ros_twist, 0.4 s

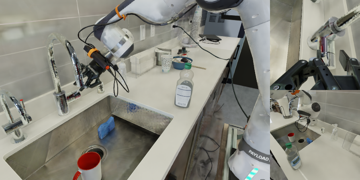R 747 70 120, 44 63 -65, 86 -8 50, 38. Camera 172 549 477, 43 -77 -48, -87 -49 0

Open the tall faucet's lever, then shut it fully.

twist: {linear: {x: 0.040, y: -0.012, z: 0.011}, angular: {x: -0.01, y: 0.01, z: -0.31}}
gripper: {position: 0.038}
